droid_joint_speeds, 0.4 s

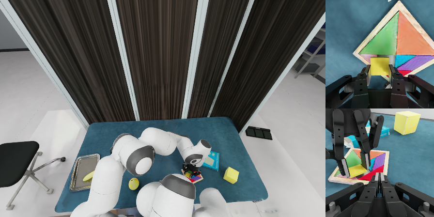R joints -76 -29 139 -162 -46 137 123, 236 -190 27, 42 -77 -49, -88 -48 1, 2. L joints -22 40 -36 -111 25 123 -92, 295 -197 36, -21 23 -95, -44 -89 -12, 32. Camera -47 -15 1090, 69 -1 -72, -2 -100 -1

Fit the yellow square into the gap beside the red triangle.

[0.00, 0.00, 0.00, 0.00, 0.00, 0.00, 0.00, 0.98, -0.02, -0.01, 0.02, 0.00, -0.01, 0.00, 0.00, 0.79]
